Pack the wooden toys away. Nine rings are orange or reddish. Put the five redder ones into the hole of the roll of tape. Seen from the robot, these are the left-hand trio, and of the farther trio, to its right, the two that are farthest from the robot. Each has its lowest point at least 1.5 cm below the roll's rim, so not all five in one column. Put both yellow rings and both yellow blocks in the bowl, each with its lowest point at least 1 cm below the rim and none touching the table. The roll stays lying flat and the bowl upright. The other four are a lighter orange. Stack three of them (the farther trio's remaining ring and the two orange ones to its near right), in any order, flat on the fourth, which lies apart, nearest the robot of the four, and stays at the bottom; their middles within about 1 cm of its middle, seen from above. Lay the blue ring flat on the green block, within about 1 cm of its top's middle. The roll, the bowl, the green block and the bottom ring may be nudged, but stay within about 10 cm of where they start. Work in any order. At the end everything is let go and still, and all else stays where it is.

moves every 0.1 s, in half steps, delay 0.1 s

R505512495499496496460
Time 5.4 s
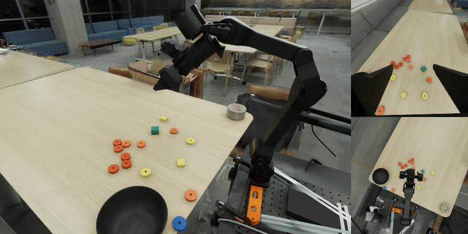C531 R488553395428566522530501595087

R510520488498494490460
R532546464495480470474
R553562444492468455495
R563584432493460444508
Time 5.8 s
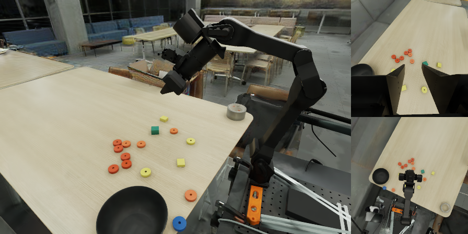C531 R493560391436576514521499598042

R567596432494460442500
R547604453497472458500
R528608473500482474500
R508610488500494490500
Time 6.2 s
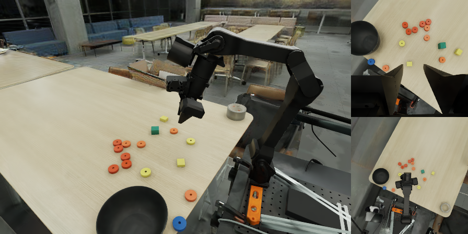C531 R504580379464593499497500600044

R499608496
R498604500
R496596501
R498582500
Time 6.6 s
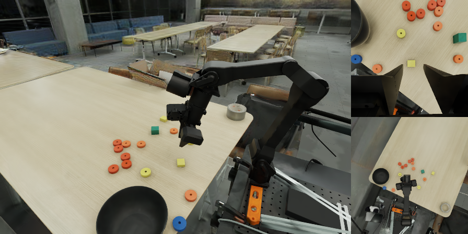C531 R505604378467594498496500600044

R498570500
R498548500
R498534500
R498514500
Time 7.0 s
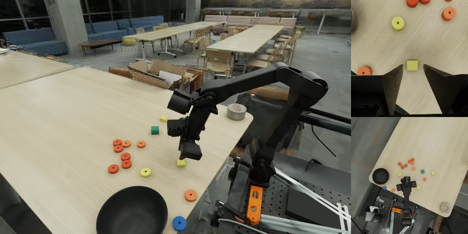C531 R505614378466594498495500600044

R500504500
hold
hold
R498514500
R498528502
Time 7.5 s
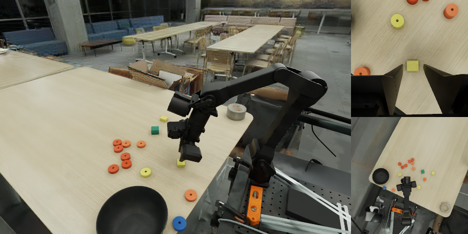C531 R505616378466594498495500600044

R500534500
R500530500
R500522500
R500514500
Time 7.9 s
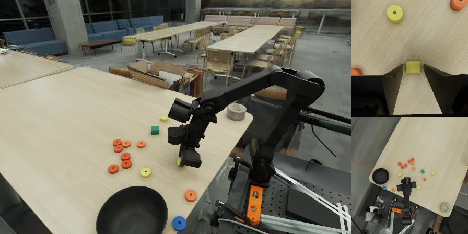C531 R505622378466594498496500600044

R500506500
hold
hold
hold
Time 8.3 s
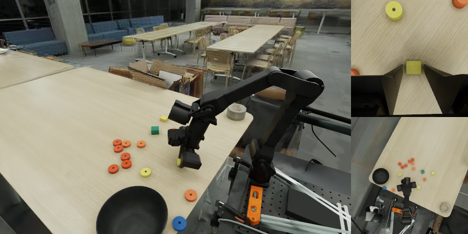C531 R505623378466594498496500600044

R498498500500500500460
R498498500500500500460
R500500500500500500470
R500500500500500500473
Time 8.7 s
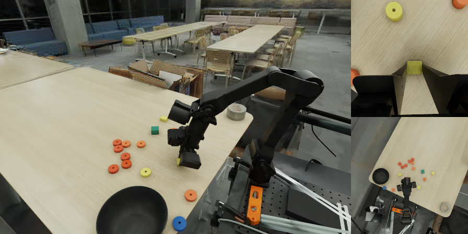C531 R505623378466594498496500600027

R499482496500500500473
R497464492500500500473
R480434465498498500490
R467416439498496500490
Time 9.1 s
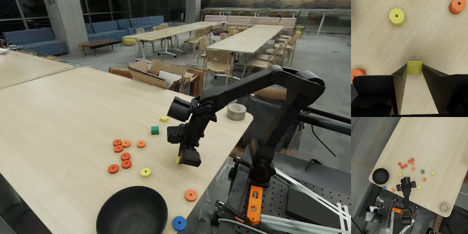C531 R503616375466594498495500600027

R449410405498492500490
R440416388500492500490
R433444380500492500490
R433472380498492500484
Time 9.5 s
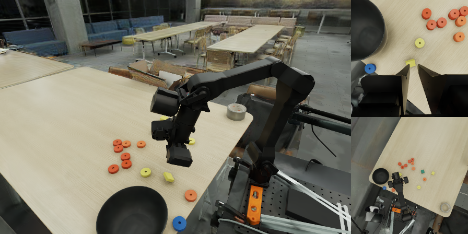C531 R493602357467594496490501599008

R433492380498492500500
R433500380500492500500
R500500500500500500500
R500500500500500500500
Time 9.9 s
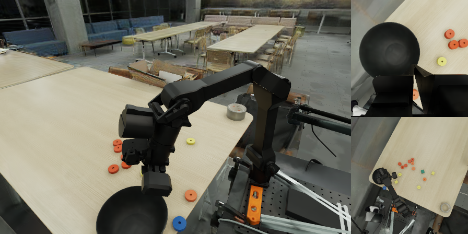C531 R482600336467594494485501599000

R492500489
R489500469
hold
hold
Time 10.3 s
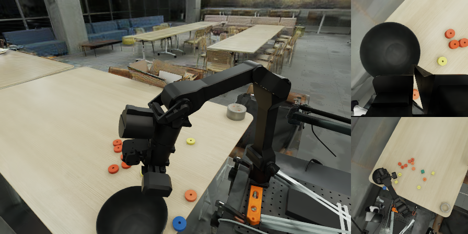C531 R481600336467594494486501599000

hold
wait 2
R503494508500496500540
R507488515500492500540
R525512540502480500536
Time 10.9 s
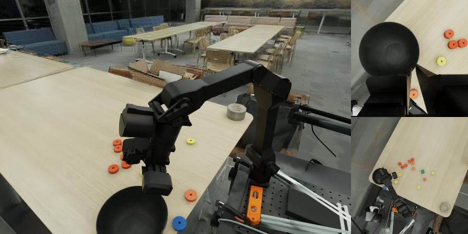C531 R482599337467594494484500599020

R541540560502468500514
R547566573502460500500
R545578571502460500500
R530564548500472500500
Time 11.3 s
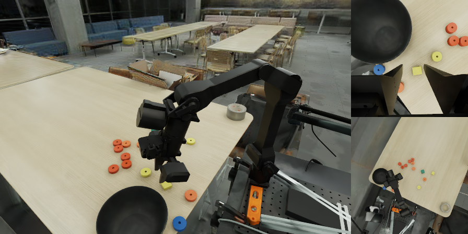C531 R490608349470594487462500593045

R517546526500486500500
R505520507
R501508504
hold
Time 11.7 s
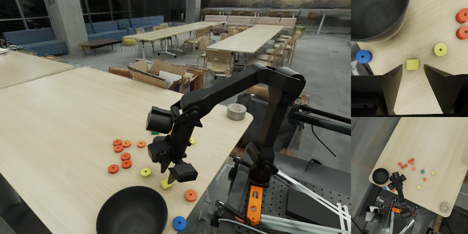C531 R493616354471594484454501589045

hold
R497514496
R497528494500498500500
R497534496
R498530498
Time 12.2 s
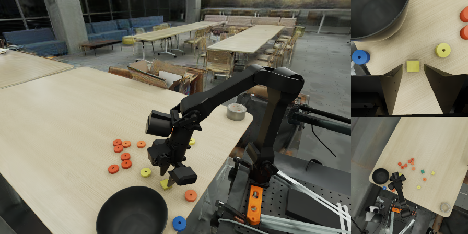C531 R493619353471594484453501588045

R500522498
R500514500
R500506500
R500502500
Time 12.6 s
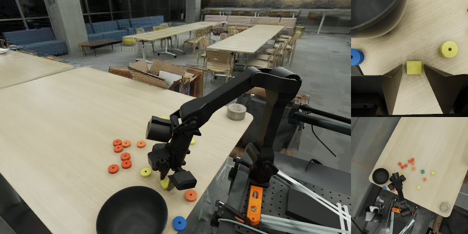C531 R493623353471594484453501588045

hold
hold
R500500500500500502460
R500500500500500502460
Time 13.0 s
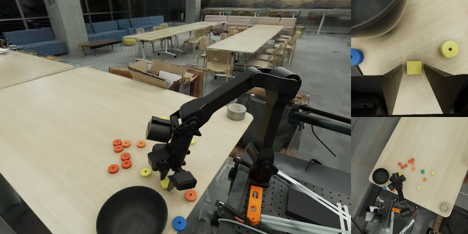C531 R493623353471594484453501588038

R500502500500500500470
R498500500500500500473
R500482500500500500473
R500464500500500500473
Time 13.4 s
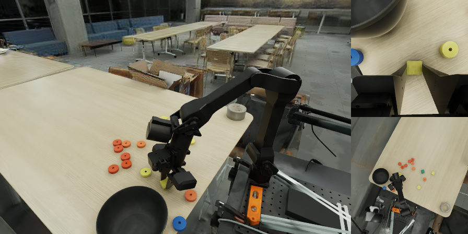C531 R493622353471594484453500588027

R499432496
R497414492
R480408465
R466418441
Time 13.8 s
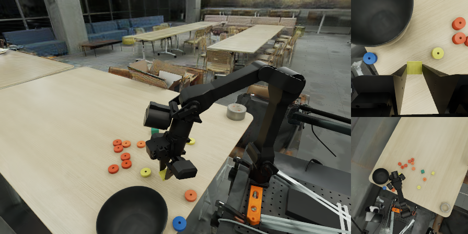C531 R491609351471594484452501588027

R446446408
R437476391
R431516384
R432540386
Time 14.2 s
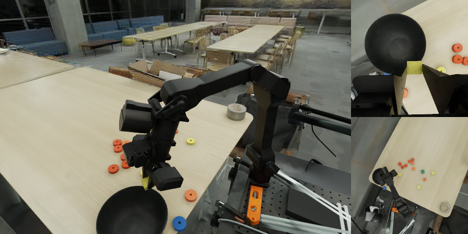C531 R479601330471594484452500588027

R446562412
R459568436
R476562468
R492556487
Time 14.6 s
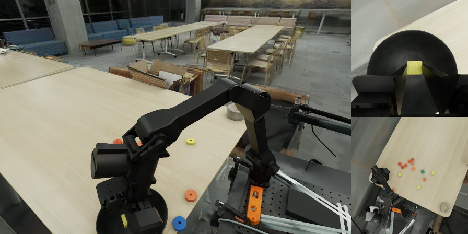C531 R470615316471595485452500588027

R499538496
R498524498
R498510500
R500504500
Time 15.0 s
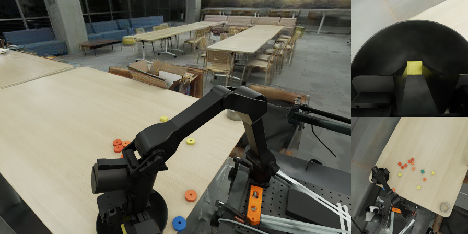C531 R470620316471595485452500588027

hold
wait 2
R500500500498500500522
R500500500498500500522
R502482502498500500521
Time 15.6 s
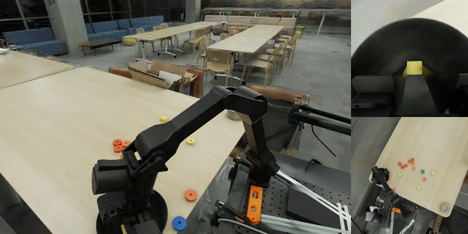C531 R470621316471595485452500588038

R504466501
R525440504
R546424508500496500500
R584418514500492500500
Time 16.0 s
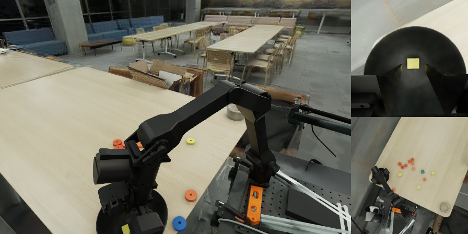C531 R473612317471594484452500588049

R609426520500492500500
R617452521500492500500
R611476520500492500500
R580494515500494500500
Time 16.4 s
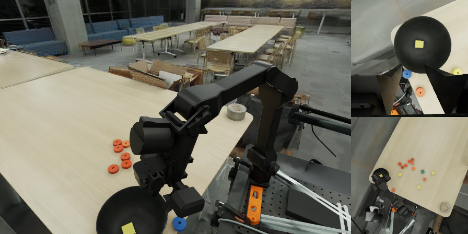C531 R494599320472594482447500585049

R550500510
R521522503
R506542501
R500564498
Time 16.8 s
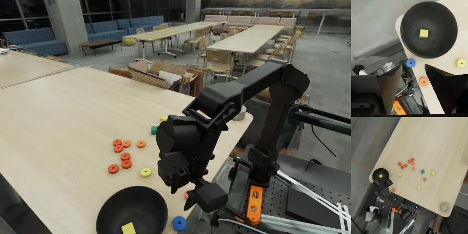C531 R503600322472594482446500584049

R498576498
R498568498
R500552500
R500526500
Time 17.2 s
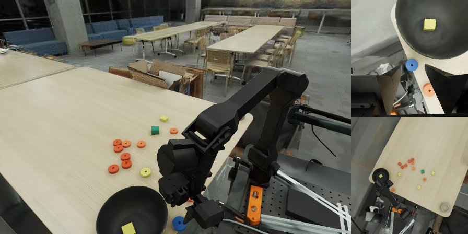C531 R503613321472594482446500584049

R500510500
hold
hold
R500514500
R498528500
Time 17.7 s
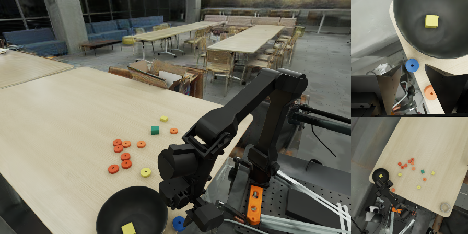C531 R503616321472594482446500584049

R500534500
R500532500
R500522500
R500514502
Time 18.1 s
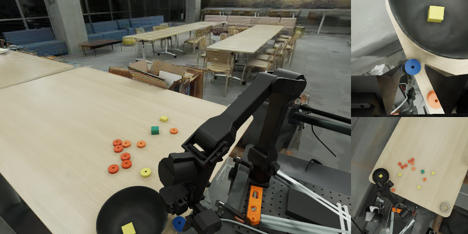C531 R503622322472594482446500584049

R500506500
hold
hold
hold
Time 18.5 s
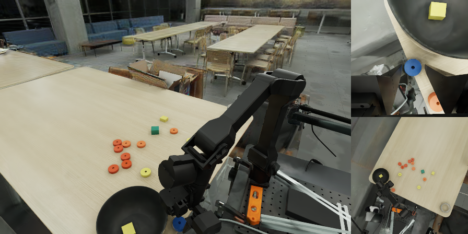C531 R503623322472594482446500584049

R500500500500498500460
R500500500500498500460
R500500500500500498466
R500500500500500500469
